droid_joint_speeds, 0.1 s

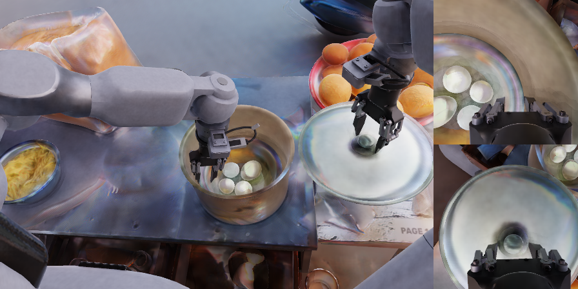R joints 79 48 -131 86 33 22 -69, 479 -375 236, -2 3 -100, 82 57 0, 55. L joints -38 -88 96 -70 -17 -10 74, 476 7 66, -8 24 -97, -30 92 26, 34. Camera 1 -205 856, 59 19 -78, 12 -98 -15

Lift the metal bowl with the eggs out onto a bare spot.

[0.00, 0.00, 0.00, 0.00, 0.00, 0.00, 0.00, 0.84, 0.05, -0.01, 0.02, 0.04, 0.02, 0.00, -0.03, 0.62]
